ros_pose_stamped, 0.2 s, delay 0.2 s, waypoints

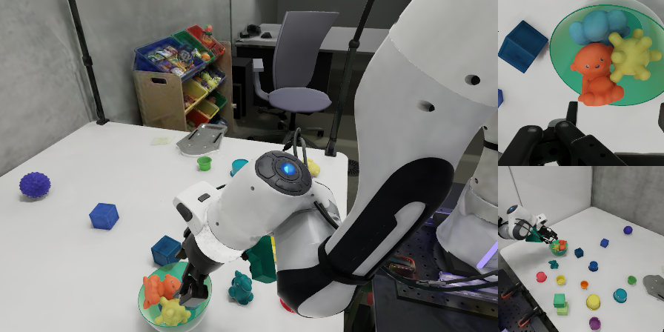R 567 232 164, 54 -8 -84, -31 91 -28, 72. Camera 349 561 659, 21 -81 -55, -97 -25 0
pose: {position: {x: 0.5669, y: 0.2319, z: 0.1644}, orientation: {x: -0.192, y: 0.939, z: -0.096, w: 0.267}}
gripper: {position: 0.0722}

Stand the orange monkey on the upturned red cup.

pose: {position: {x: 0.6047, y: 0.2333, z: 0.1356}, orientation: {x: -0.248, y: 0.912, z: -0.137, w: 0.295}}
gripper: {position: 0.0715}
